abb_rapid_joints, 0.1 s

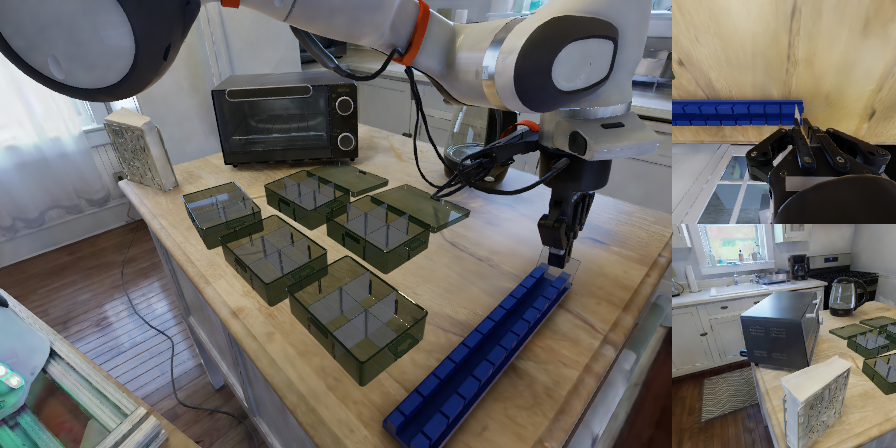R joints -55 61 13 -53 -20 117 68, 520 -620 55, -5 -15 -99, 96 -29 0, 13. Camera 9 -560 384, 71 45 -54, 52 -85 -4
MoveAbsJ [-54.6,61.4,12.6,-53.2,-20.4,116.8,67.9], vmax, fine, tool0;
g_MoveTo 13.4;

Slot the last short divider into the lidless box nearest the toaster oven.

MoveAbsJ [-54.6,61.5,12.6,-53.3,-20.8,117.0,68.5], vmax, fine, tool0;
g_MoveTo 13.7;
